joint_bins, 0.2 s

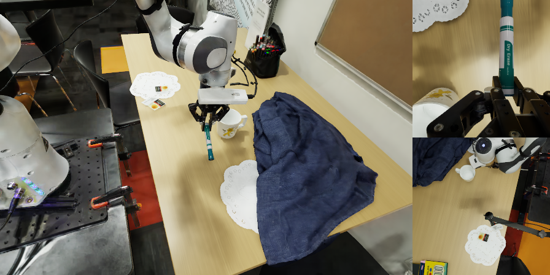R joints -24 24 28 -132 -31 144 -52, 492 35 120, -8 -11 -99, -98 18 6, 20. Camera 252 -468 650, 30 62 -72, 93 -36 8

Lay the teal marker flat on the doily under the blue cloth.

112 125 140 115 91 127 149 1
